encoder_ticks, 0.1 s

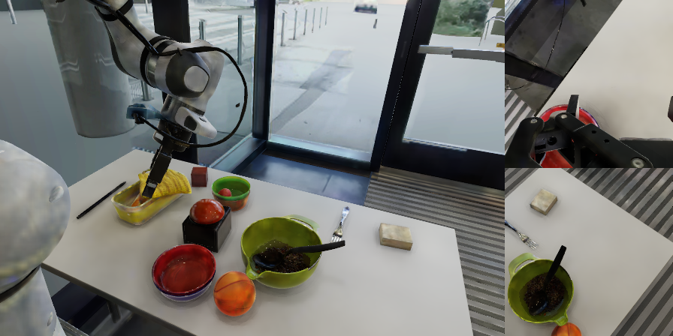R joints 3 10 5 -135 19 119 51, 370 123 187, -48 24 -84, 77 58 -27, 87. Camera -87 -333 596, 80 35 -50, 41 -91 2
2080,2163,2110,510,2265,3404,2627,87

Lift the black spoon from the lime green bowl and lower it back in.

2000,2184,2045,540,2219,3491,2583,87
